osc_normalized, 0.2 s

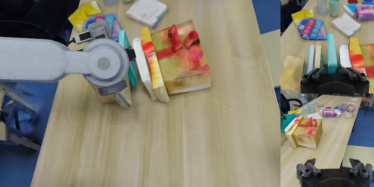R 298 -451 260, 75 30 -58, 37 -93 -1, 90. L 565 12 170, 65 17 -74, 25 -97 0, 18. Camera 133 -212 710, 46 26 -85, 6 -96 -26

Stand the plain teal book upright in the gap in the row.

[0.000, 0.000, 0.000, 0.000, 0.000, 0.000, -1.00, -0.006, 0.002, -0.022, 0.000, 0.000, 0.000, 1.00]
